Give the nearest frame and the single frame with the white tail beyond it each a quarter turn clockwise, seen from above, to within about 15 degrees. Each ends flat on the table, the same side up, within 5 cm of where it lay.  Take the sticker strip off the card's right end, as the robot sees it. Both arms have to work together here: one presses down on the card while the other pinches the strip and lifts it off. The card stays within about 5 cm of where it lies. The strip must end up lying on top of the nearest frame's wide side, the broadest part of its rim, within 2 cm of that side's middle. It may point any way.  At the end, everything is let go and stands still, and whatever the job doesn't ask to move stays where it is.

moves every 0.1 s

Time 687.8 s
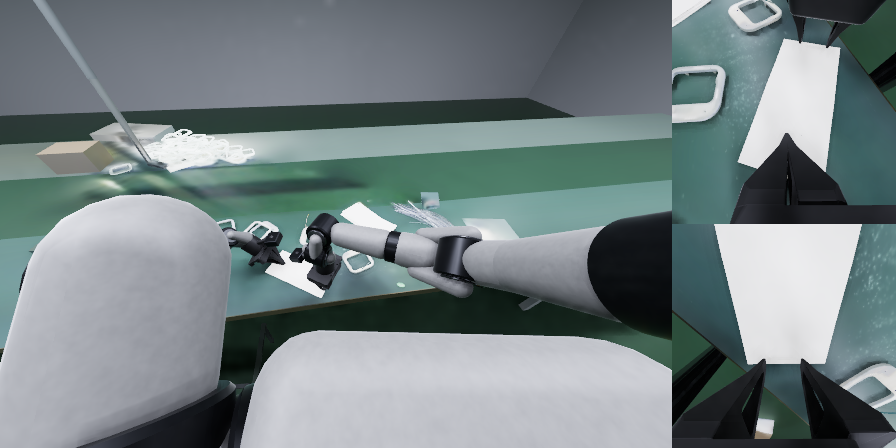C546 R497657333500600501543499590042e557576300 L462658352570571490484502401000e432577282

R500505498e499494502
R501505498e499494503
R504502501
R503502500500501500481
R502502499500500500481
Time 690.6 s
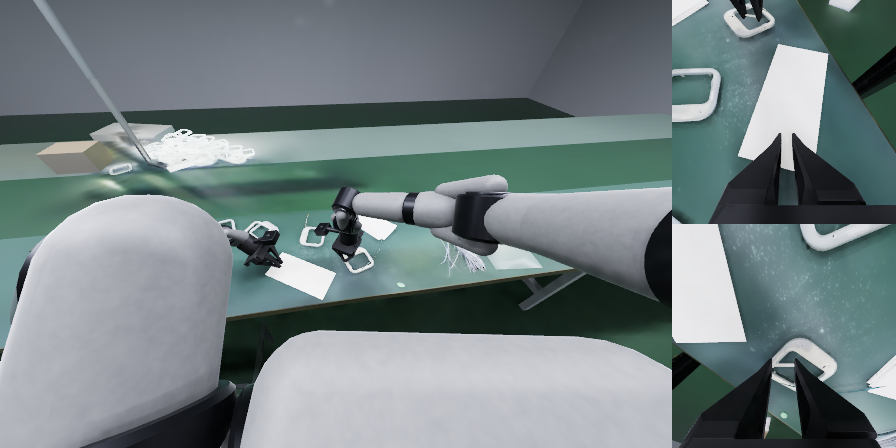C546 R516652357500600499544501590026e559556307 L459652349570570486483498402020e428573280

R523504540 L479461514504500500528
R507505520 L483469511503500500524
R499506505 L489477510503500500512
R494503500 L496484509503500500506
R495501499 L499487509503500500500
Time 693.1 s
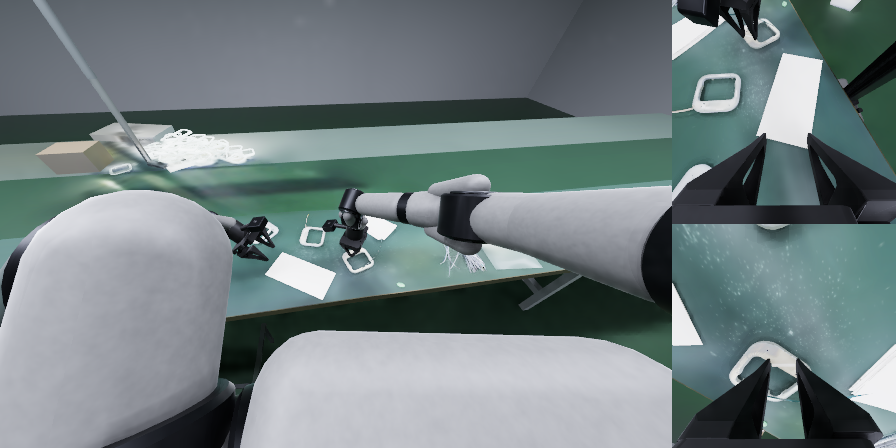C546 R520657363501600500543500590033e554556307 L453643352569571488483500401050e425567279

R500500501
hold
hold
hold
hold
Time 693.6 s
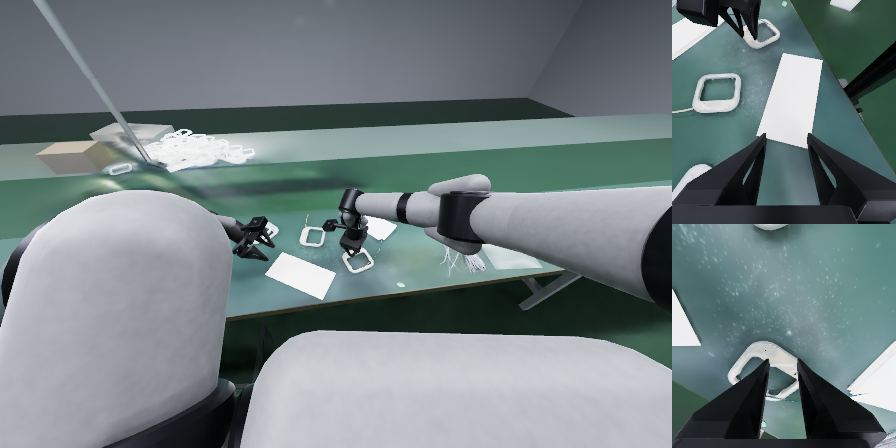C546 R520657364501600501543499590034e555556307 L453643352569571488483500401050e425567279

R500496500
R500492500
R506474496500500500515
R513456494500500499515
R519459496501501498516
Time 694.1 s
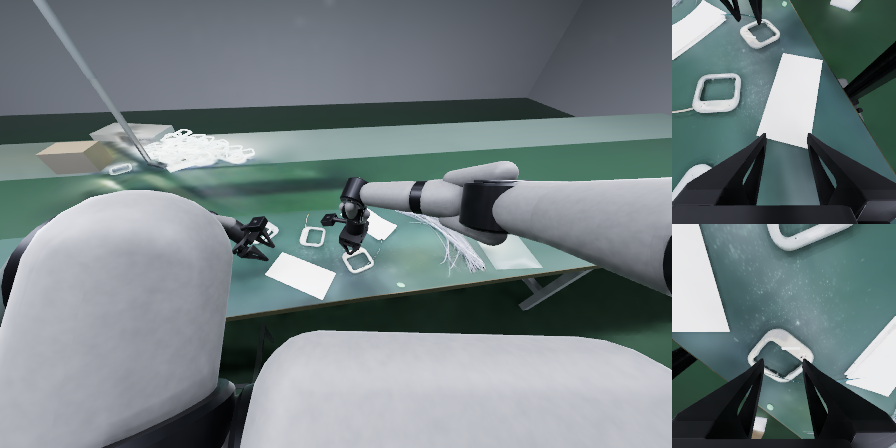C546 R520645361498600500542501591049e561551307 L453643352569571488483500401050e425567279

R522472496501501498509
R515489495500501499505
R509497498
R504499499
R501499498
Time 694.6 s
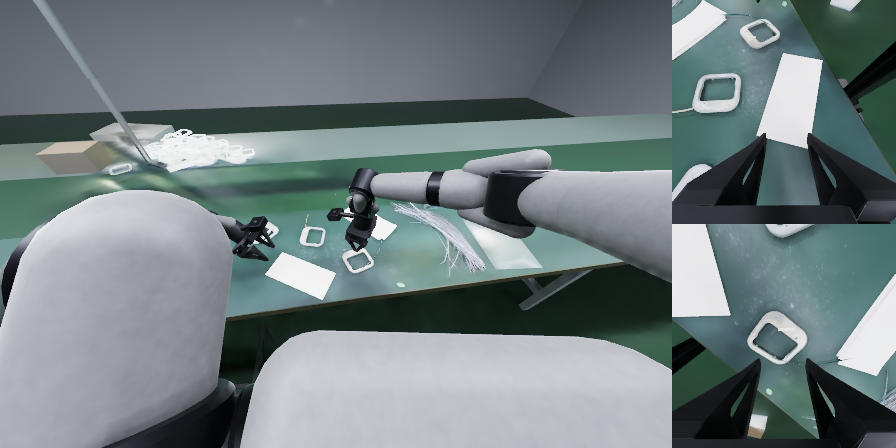C546 R524641360499600500543500590054e568547307 L453643352569571488483500401050e425567279

R501499499
hold
hold
hold
hold
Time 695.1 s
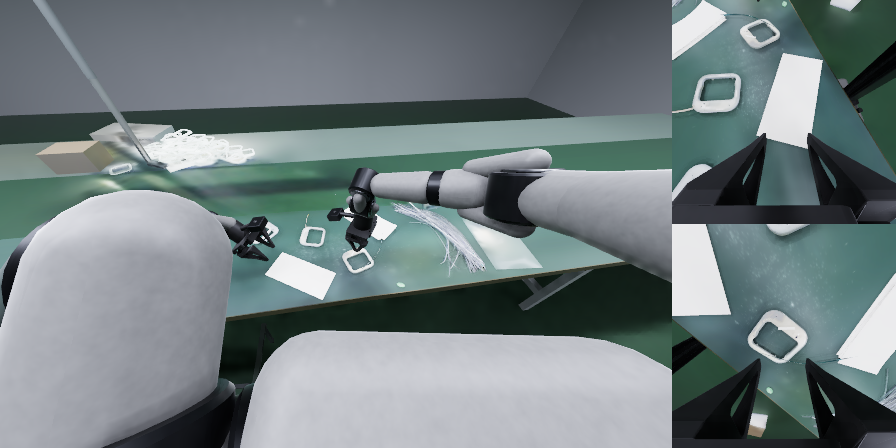C546 R524641360499600500543500590054e568547307 L453643352569571488483500401050e425567279

hold
hold
hold
hold
hold
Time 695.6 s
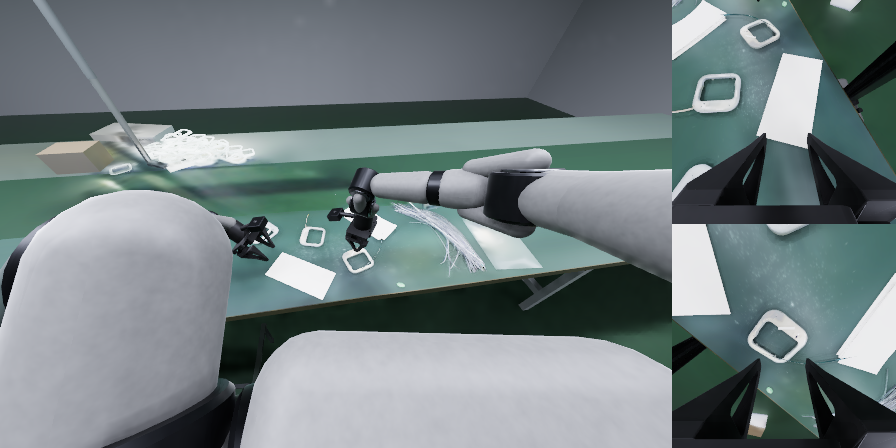C546 R524641360500600500543500590054e568547307 L453643352569571488483500401050e425567279

hold
hold
hold
hold
hold
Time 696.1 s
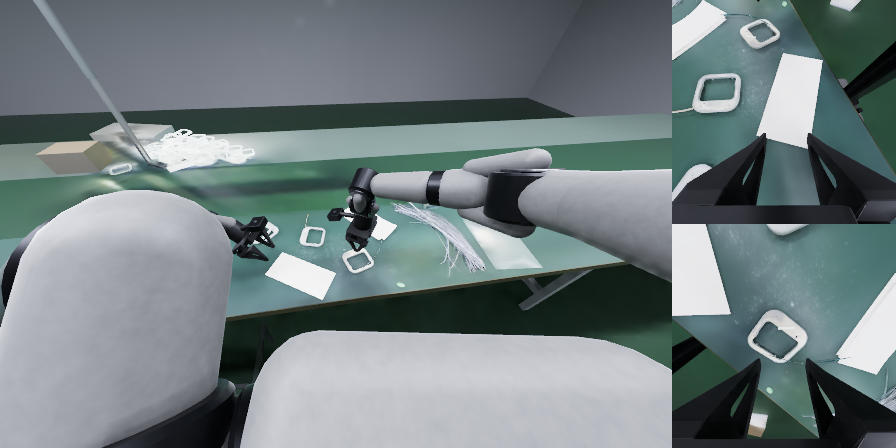C546 R524641360500600500543500590054e568547307 L453643352569571488483500401050e425567279

done
